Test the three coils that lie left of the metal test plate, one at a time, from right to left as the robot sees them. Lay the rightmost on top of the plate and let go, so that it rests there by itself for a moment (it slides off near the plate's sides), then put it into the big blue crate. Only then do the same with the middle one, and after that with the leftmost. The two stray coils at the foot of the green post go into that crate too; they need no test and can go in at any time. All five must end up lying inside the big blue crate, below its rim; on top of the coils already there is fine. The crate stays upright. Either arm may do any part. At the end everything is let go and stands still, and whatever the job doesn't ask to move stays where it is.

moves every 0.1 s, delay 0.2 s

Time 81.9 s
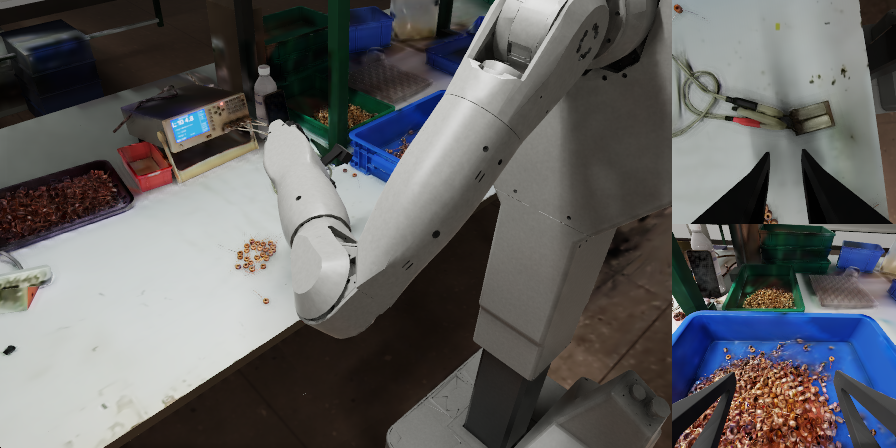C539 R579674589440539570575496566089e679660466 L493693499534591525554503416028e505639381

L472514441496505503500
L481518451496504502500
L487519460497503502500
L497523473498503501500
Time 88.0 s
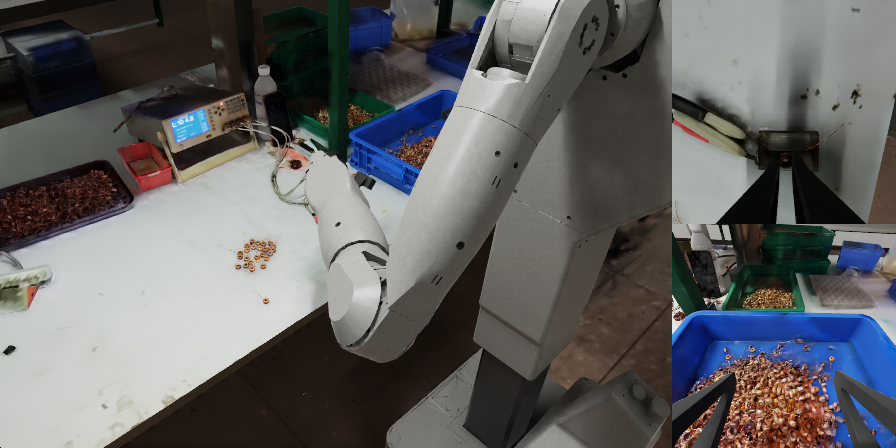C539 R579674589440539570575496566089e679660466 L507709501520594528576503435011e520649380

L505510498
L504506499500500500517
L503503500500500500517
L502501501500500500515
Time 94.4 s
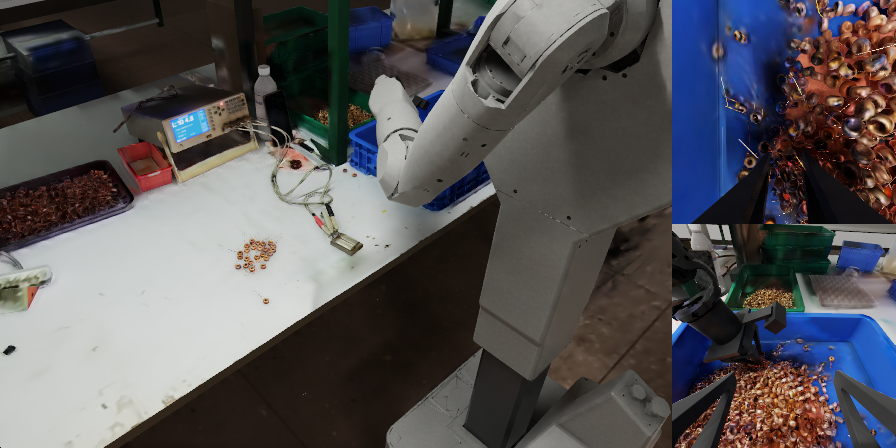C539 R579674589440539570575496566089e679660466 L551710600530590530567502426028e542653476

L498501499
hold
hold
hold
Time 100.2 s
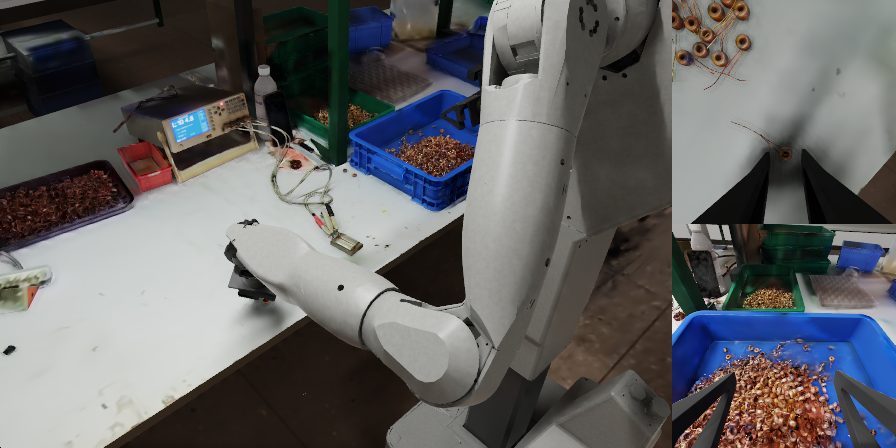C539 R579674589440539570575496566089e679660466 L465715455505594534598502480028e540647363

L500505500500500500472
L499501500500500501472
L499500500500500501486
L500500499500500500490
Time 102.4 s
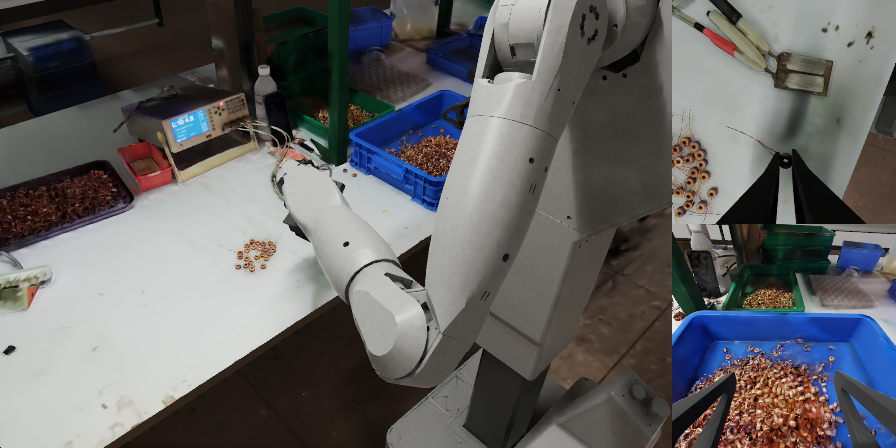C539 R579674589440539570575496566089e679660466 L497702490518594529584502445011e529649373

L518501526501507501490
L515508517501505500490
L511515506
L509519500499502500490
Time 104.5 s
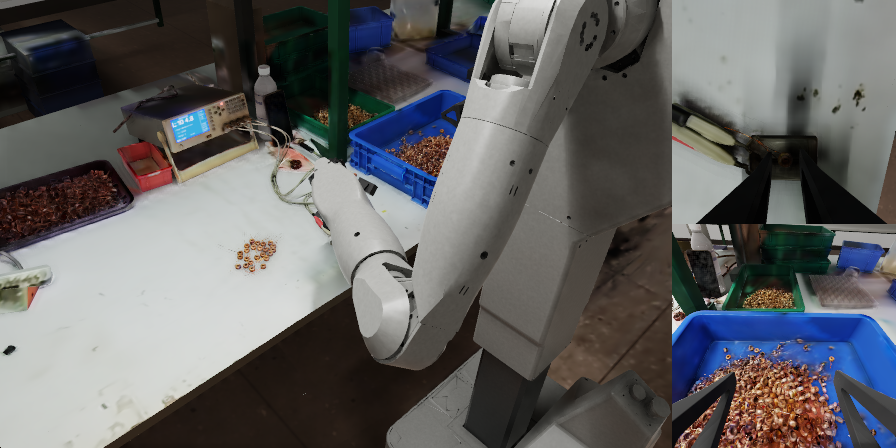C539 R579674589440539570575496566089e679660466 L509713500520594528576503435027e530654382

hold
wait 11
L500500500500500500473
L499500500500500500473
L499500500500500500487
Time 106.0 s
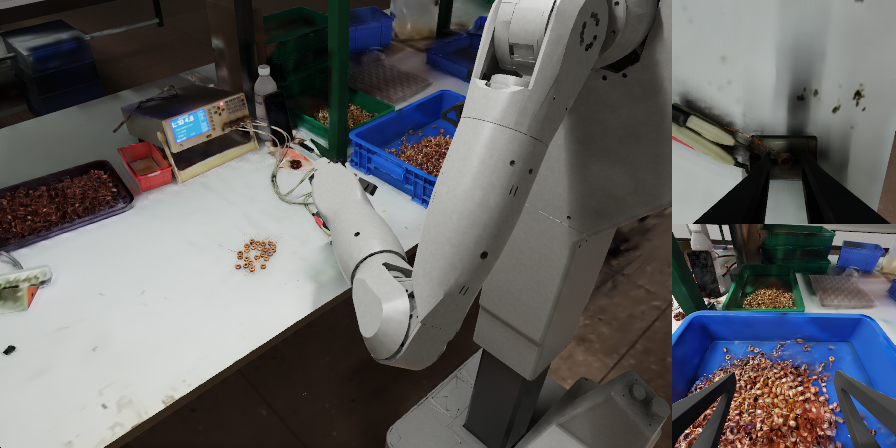C539 R579674589440539570575496566089e679660466 L509713500520594528576503435014e530654382

L500500500500500500490
L500500499500500500490
L500500500500500500490
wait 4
L500490500
L500480500501500499490
L502465503502501498490
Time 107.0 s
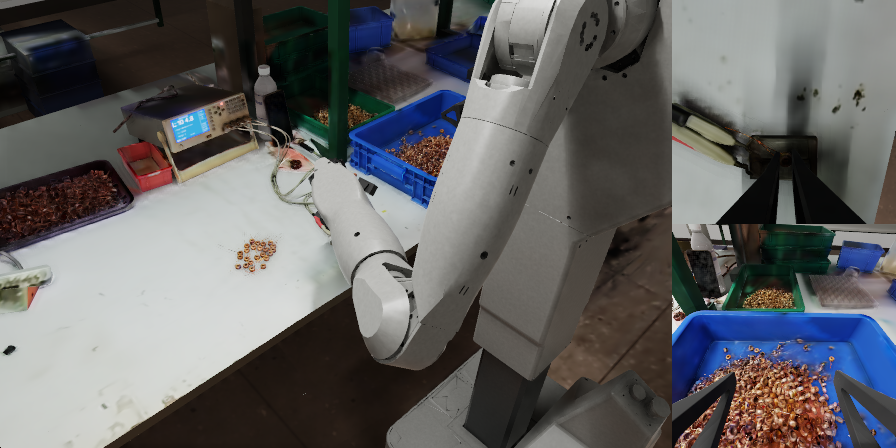C539 R579674589440539570575496566089e679660466 L509711501520594528576503435011e529654382

L499457504502501497490
L507460522503502497490
L512465540503502497490
L520473557504502497490
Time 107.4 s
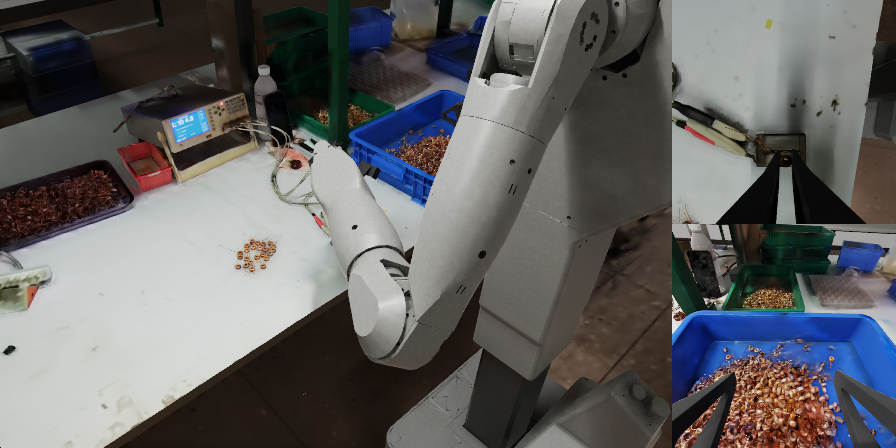C539 R579674589440539570575496566089e679660466 L512697505525592530575501433011e527655387

L524480565505502496490
L524485567504502496490
L523485567504502496490
L522484568504501496490
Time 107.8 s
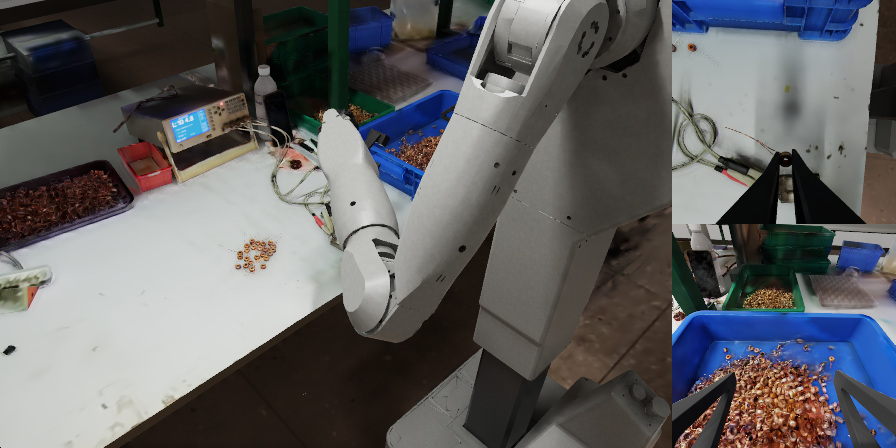C539 R579674589440539570575496566089e679660466 L520691525530590532573501431011e525659403

L523485567504501495490
L526489567504502496490
L526491566503502497490
L526499566500502500490
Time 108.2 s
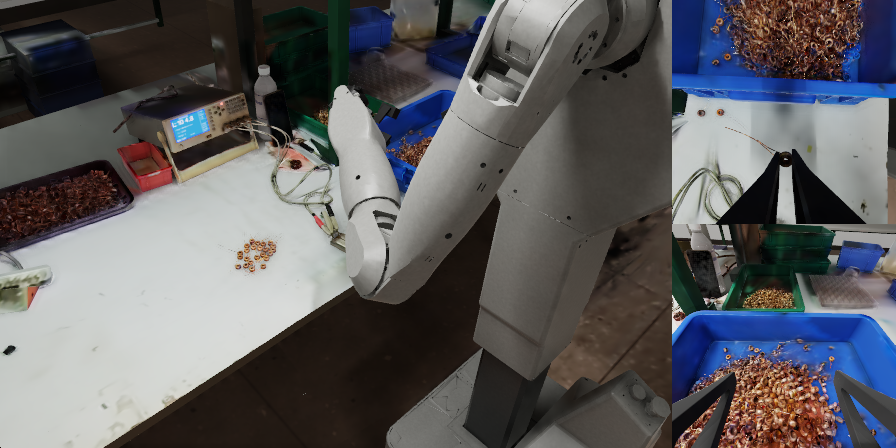C539 R579674589440539570575496566089e679660466 L531688553537586535571499429011e528662430

L524504567499501503490
L523514564498501504490
L522521561498502504490
L519526552497502504490
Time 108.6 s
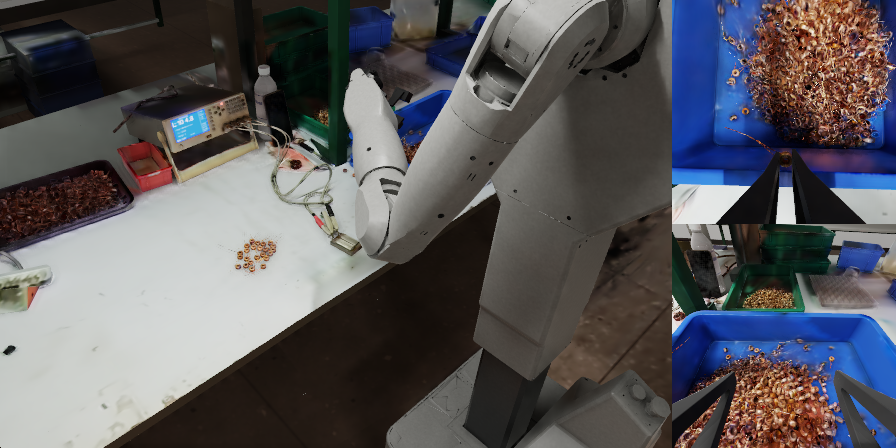C539 R579674589440539570575496566089e679660466 L539691575534588533569500428011e533660450

L517526546498501503490
L513523536
L512521528499501501490
L511518517
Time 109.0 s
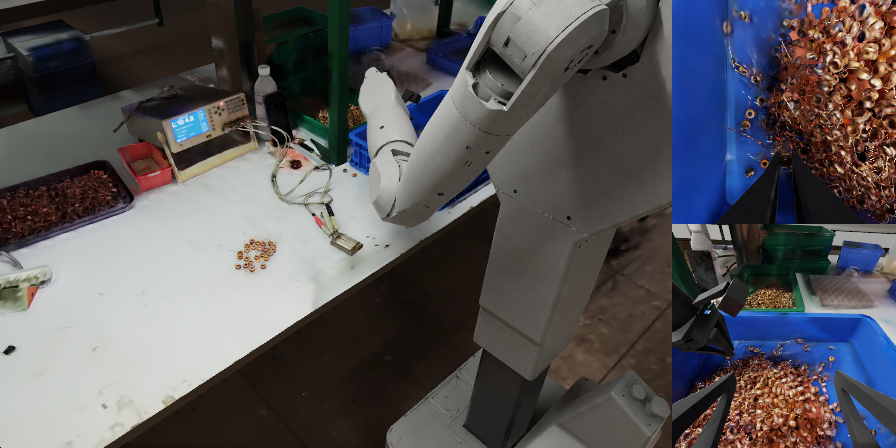C539 R579674589440539570575496566089e679660466 L545703593531590530569501427011e540656468

L508516510
L506511504
L504508501
L502506500e494498500
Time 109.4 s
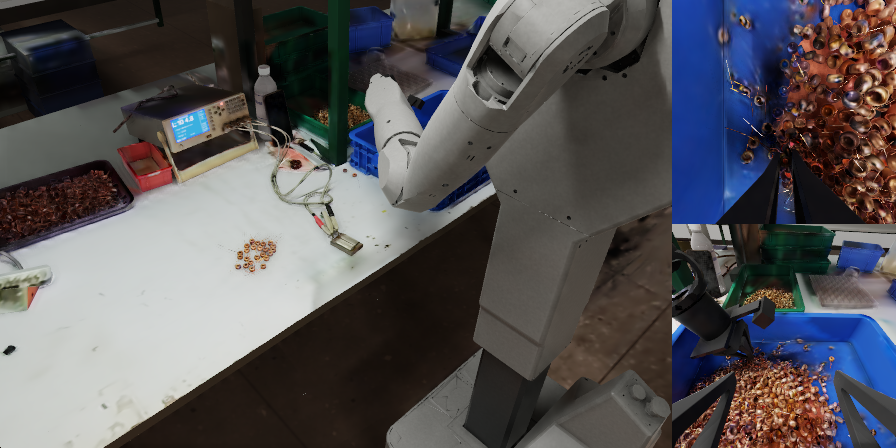C539 R579674589440539570575496566089e679660466 L548709597530591529568501427011e543654474

L502504501e493498500
L501503499499500500519
L495502499499499500519
L497501499499499500516
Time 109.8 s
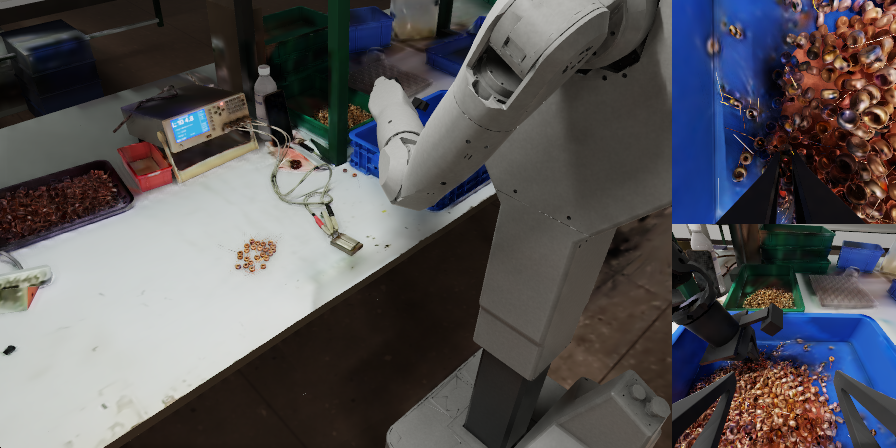C539 R579674589440539570575496566089e679660466 L550710599530590530567502426019e543654474

L498502497
L498501498
L498501498
L499501498
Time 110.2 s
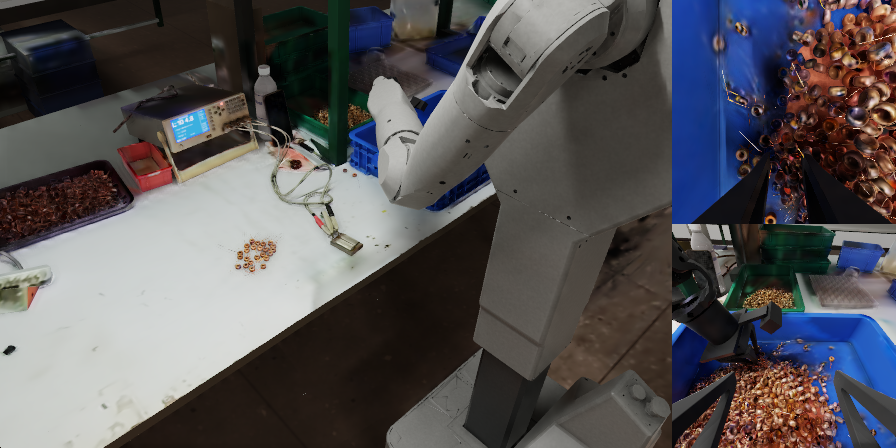C539 R579674589440539570575496566089e679660466 L550710599530590530568502426028e543654475

L499501498
L499501499
hold
hold
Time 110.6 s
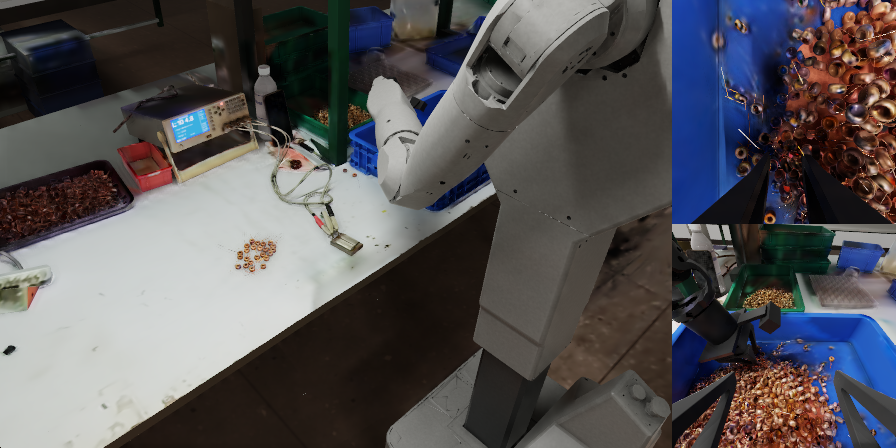C539 R579674589440539570575496566089e679660466 L549710598530591530568502427028e542654474

hold
L495493497
L490487493501501500500
L480475485502501499500
L473466479503501499500
L463461473503500498500
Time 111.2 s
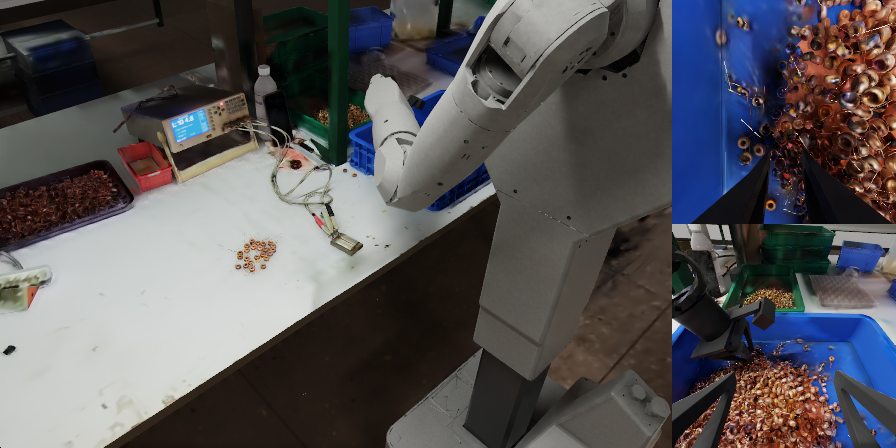C539 R579674589440539570575496566089e679660466 L546705595531590530567502426028e538654471

L459462469503501498500
L456469465
L455476464502501499500
L459493466502501499500
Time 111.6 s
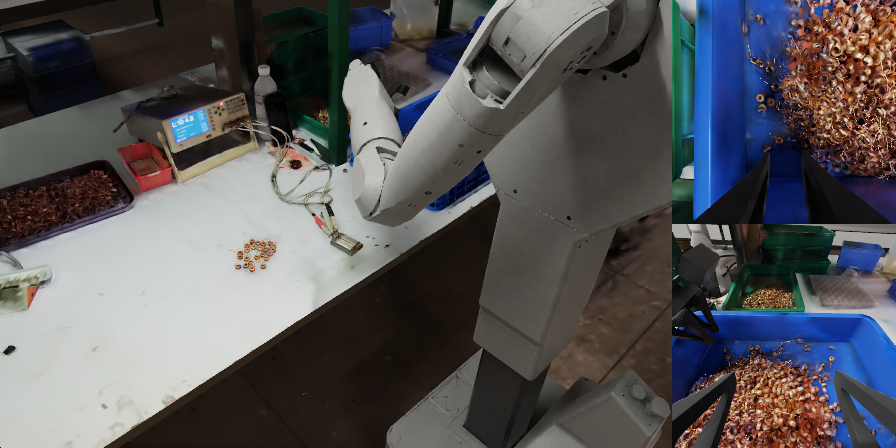C539 R579674589440539570575496566089e679660466 L531690584534588533566502425028e527655460

L463508468502501499500
L473527473502501498500
L482539478502502498500
L489540486
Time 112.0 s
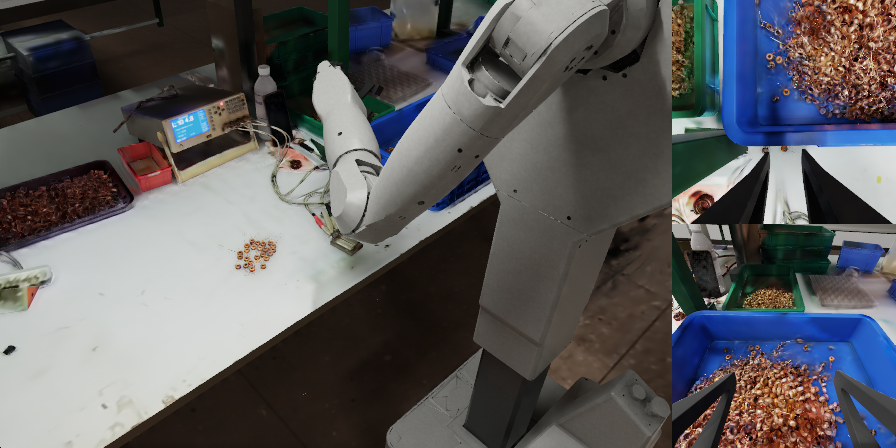C539 R579674589440539570575496566089e679660466 L515690572536586535565503424028e520656449

L495534492
L500523501
L505516508
L507509511
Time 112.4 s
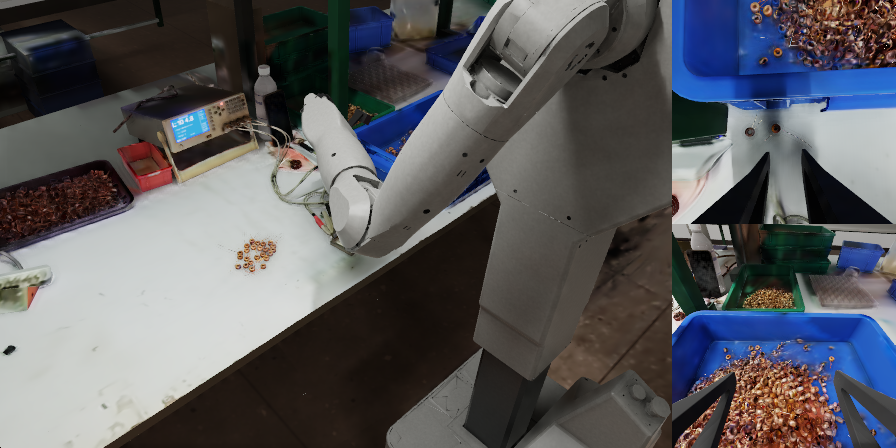C539 R579674589440539570575496566089e679660466 L511706567537586534565502424028e521657445

L508505510
L505502507
L504501506
L503500505
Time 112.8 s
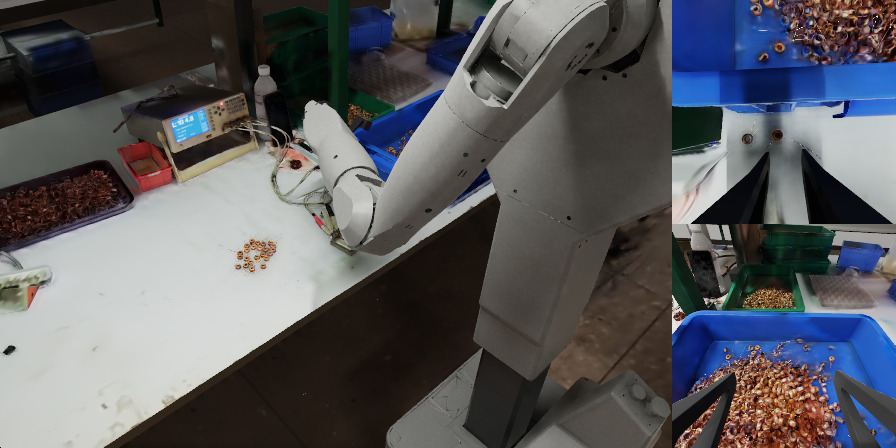C539 R579674589440539570575496566089e679660466 L512709569538586534565502424028e523658446

L504498505
L504497504
L504498504
L504498504
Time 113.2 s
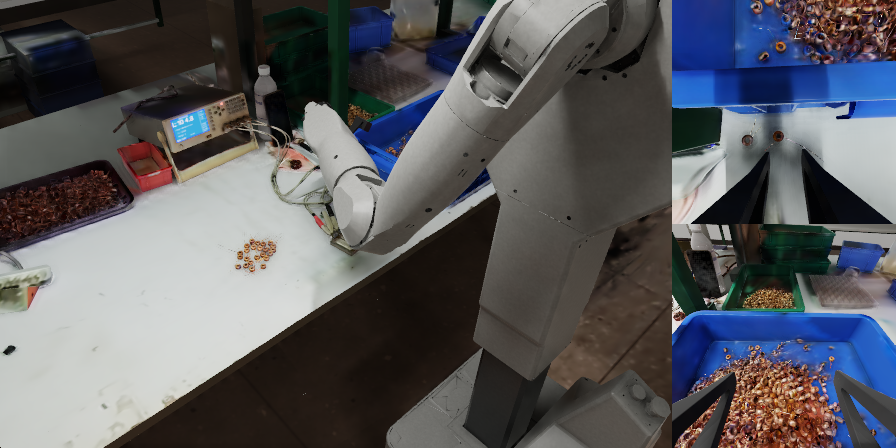C539 R579674589440539570575496566089e679660466 L512709569538586535565502424028e523658447

L504498504
L503498503
L501498502
hold
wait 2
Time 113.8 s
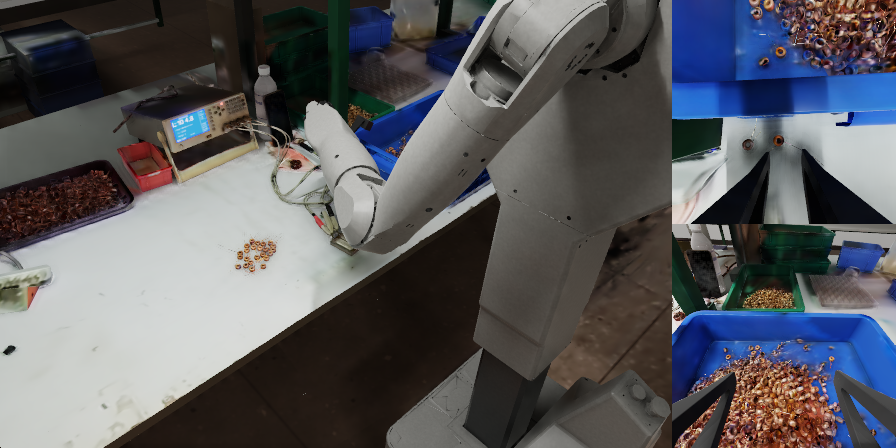C539 R579674589440539570575496566089e679660466 L513709570538586535565502424028e524658448

hold
L502507502
L504514504
L505515505
L505513504
L503509504
L501507504
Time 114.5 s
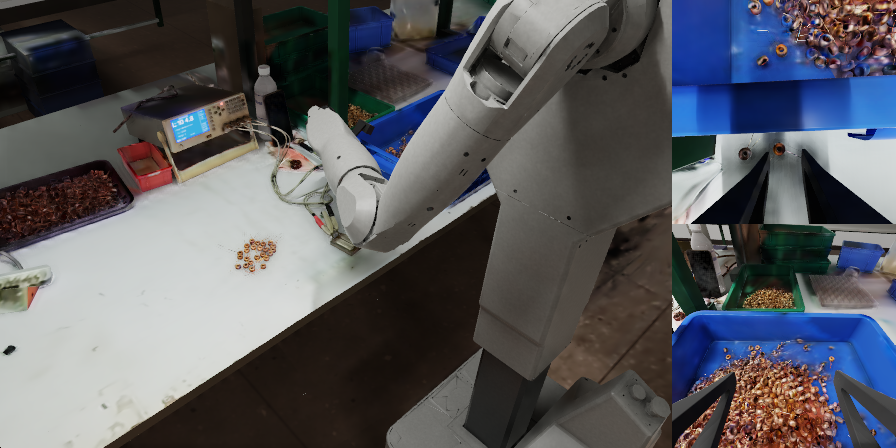C539 R579674589440539570575496566089e679660466 L515714572538586535565502424028e525658449

L501507504
L502507504
L502504502500500500472
L501501500500500500472
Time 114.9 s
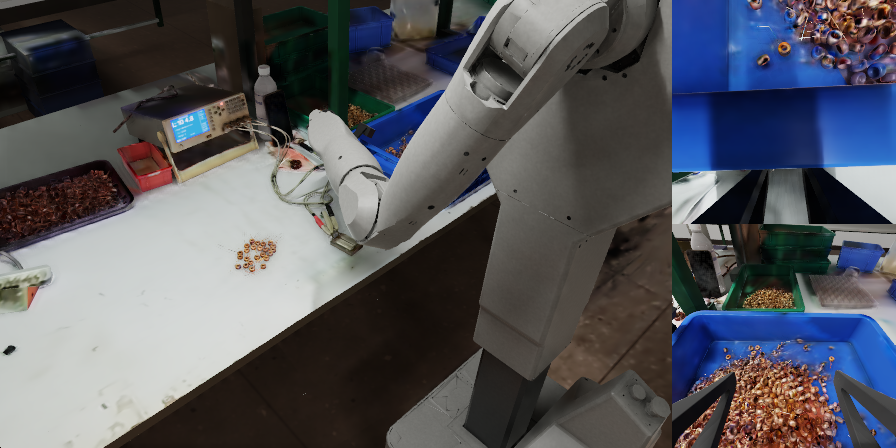C539 R579674589440539570575496566089e679660466 L515716573538586535565503424028e526658451

L501502499499500500486
L501501499499500500490
L501501499499500500490
L501502499499500500490
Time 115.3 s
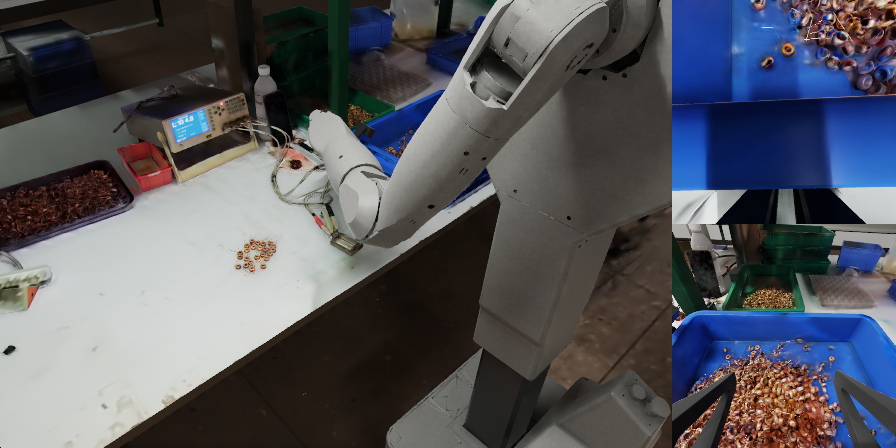C539 R579674589440539570575496566089e679660466 L515716574537586536565503424011e526658451

L501502499
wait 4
L497491494
L495482490
L492464486
L489454481
L498445494500499501490
L510443509500498502490
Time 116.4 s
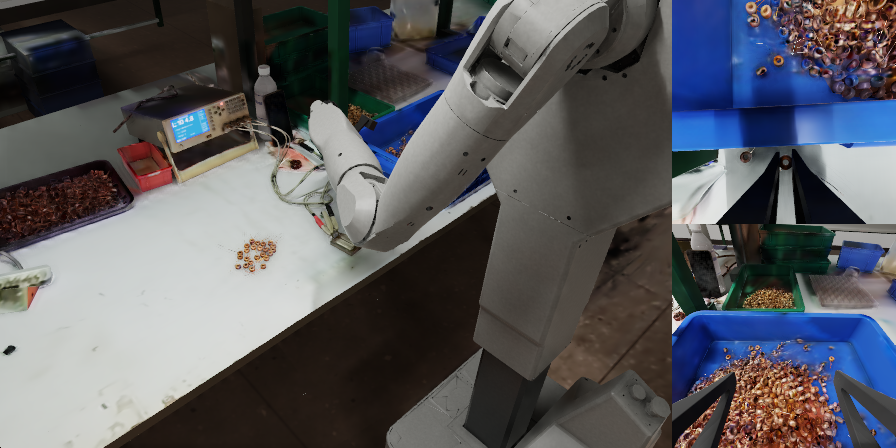C539 R579674589440539570575496566089e679660466 L515705570538586534564502423011e523657449

L526456525500499503490
L537468534500500502490
L545495540499500501490
L548514542499499501490
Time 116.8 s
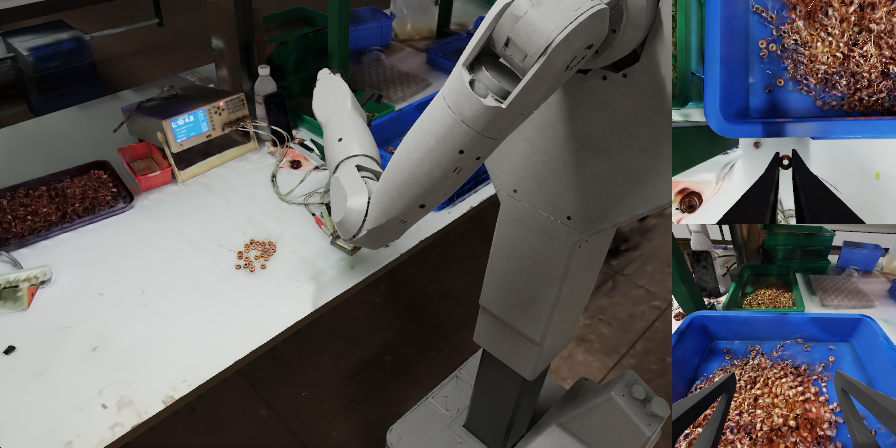C539 R579674589440539570575496566089e679660466 L521689575534588533566503425011e523656452

L546528539498499502490
L544530537497499501490
L533526531
L524521527500499501490
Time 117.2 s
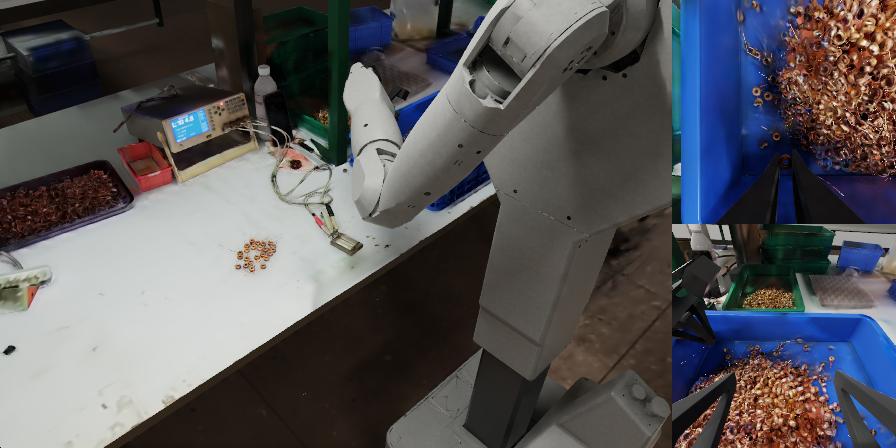C539 R579674589440539570575496566089e679660466 L540700589531591529567501426011e532655465

L516516517
L510516510
L506512504
L503508502
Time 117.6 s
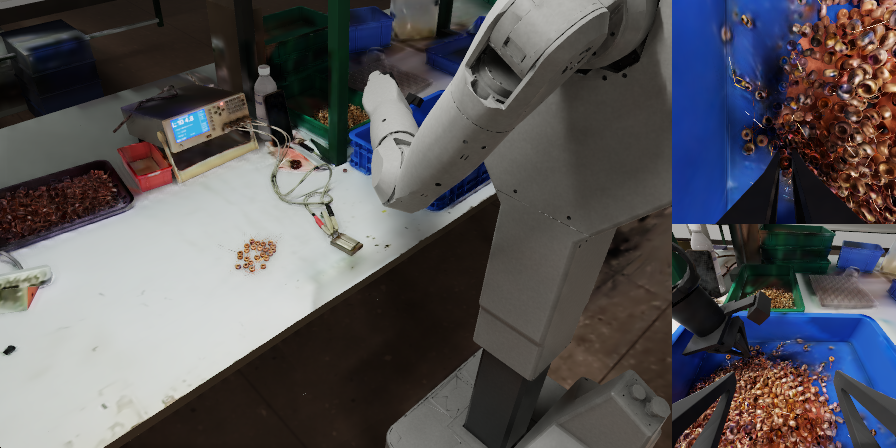C539 R579674589440539570575496566089e679660466 L547707597530591529568501427011e540654473

L502504502
L503502502
L503501502501500499519e495498500
L501500501501500499519e494498500
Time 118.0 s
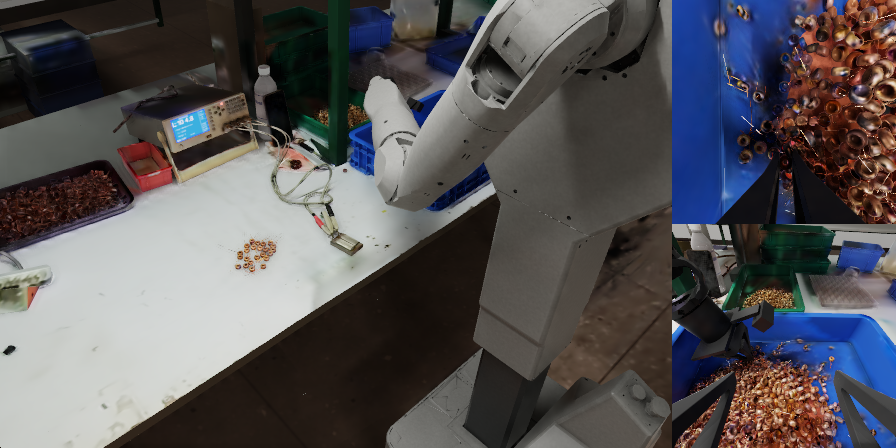C539 R579674589440539570575496566089e679660466 L548710597530591529568501427012e541654474

L499499500500500500516
L497500499
L498500499
L498500499
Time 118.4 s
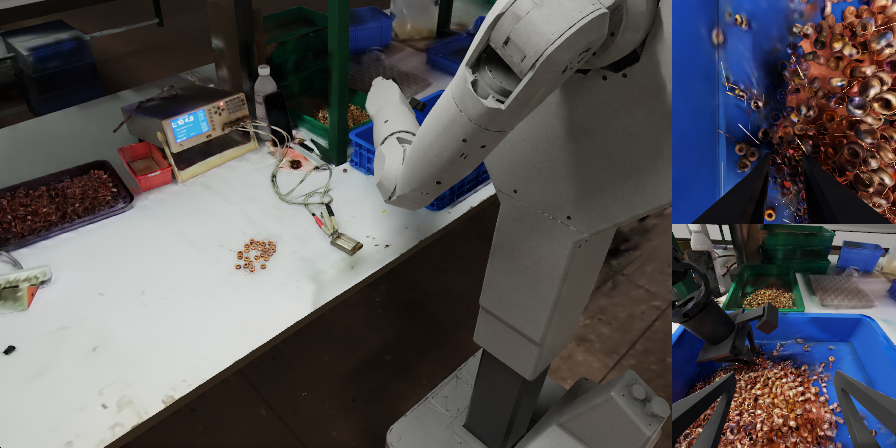C539 R579674589440539570575496566089e679660466 L549710598530591530568502426028e541654474

L498500499
L498500499
hold
hold
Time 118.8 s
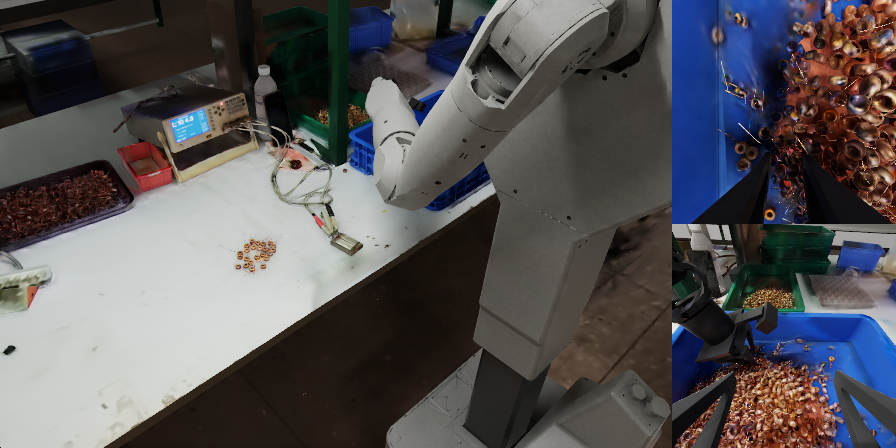C539 R579674589440539570575496566089e679660466 L548710597530591530568502426028e540654473

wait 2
L495493497501499499500
L491487493
L481475487503497499500
L472466482504495499500
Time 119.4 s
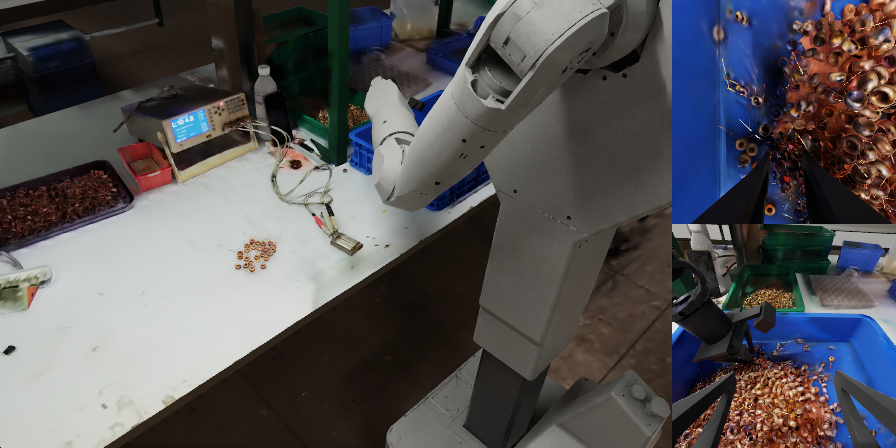C539 R579674589440539570575496566089e679660466 L547708596530590530568502427028e538654471

L464463475504494498500
L460463471505493498500
L455470469505493498500
L453477466504494498500
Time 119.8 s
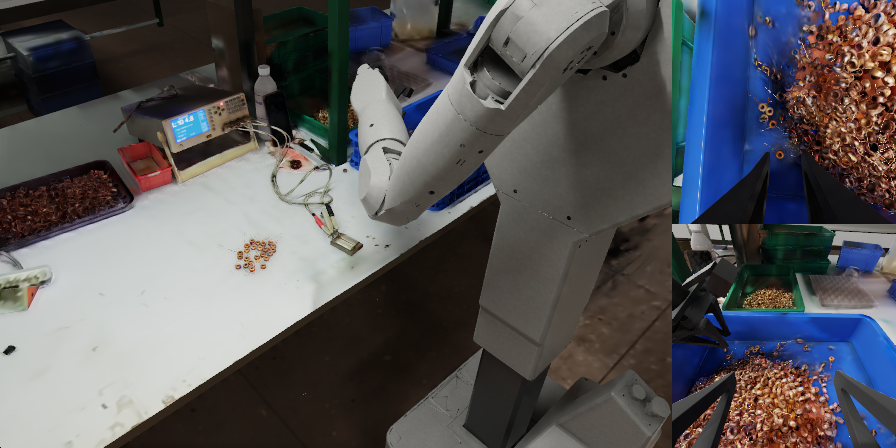C539 R579674589440539570575496566089e679660466 L535692589530588538574505433028e531656461

L454494469503495498500
L456505472504495498500e498507472
L467523481504496498500e509509480
L478537487503496498500
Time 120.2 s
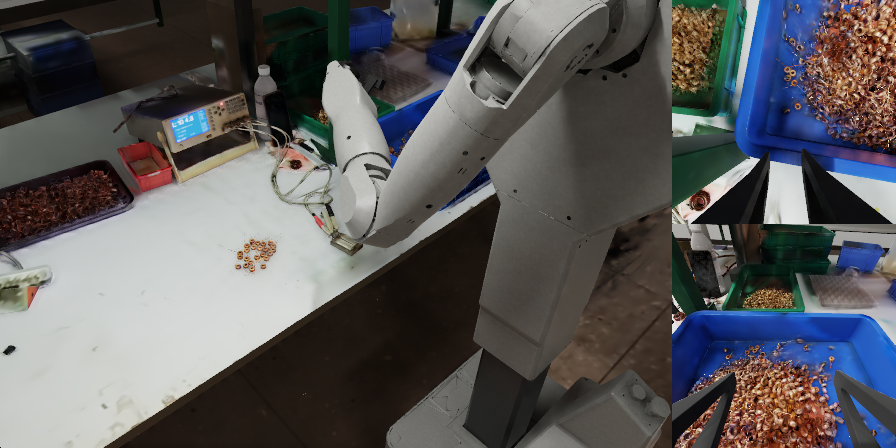C539 R579674589440539570575496566089e679660466 L515686577529584546579506439028e525658449

L490541495501497498500
L494536499501498498500
L498525506
L501517509
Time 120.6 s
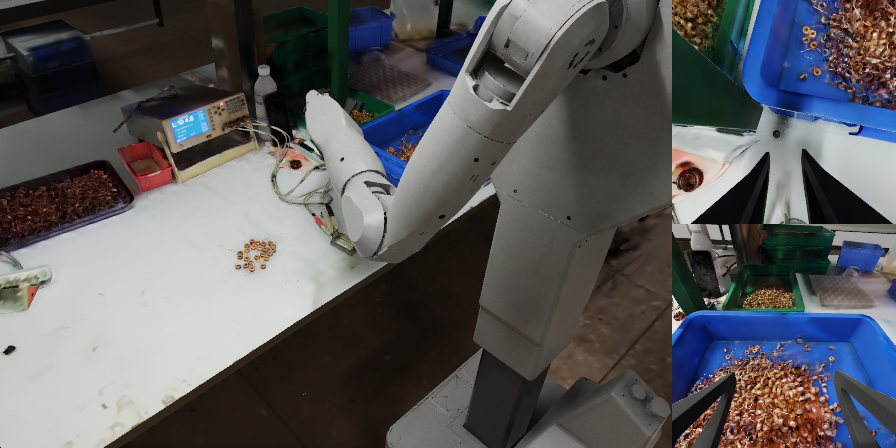C539 R579674589440539570575496566089e679660466 L508702572528583548582505443028e528660445

L503509509
L503505508
L502503506
L502501506
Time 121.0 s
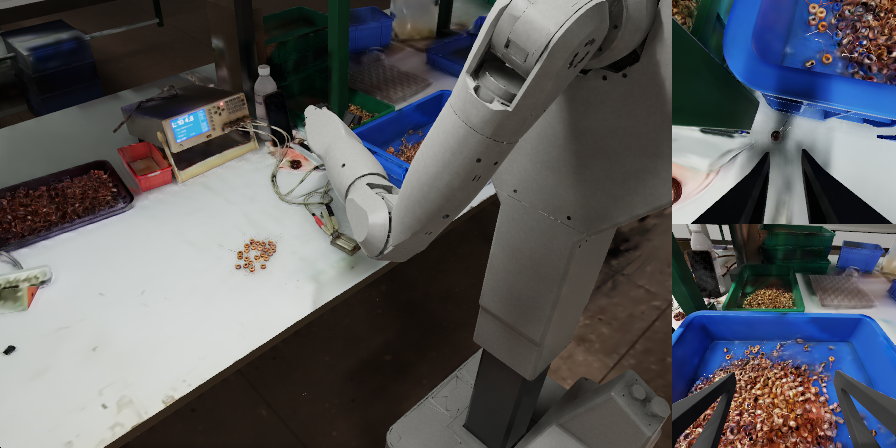C539 R579674589440539570575496566089e679660466 L508708574528583549582505443028e530661446

L502499505
L502498504
L501498504
L501498504
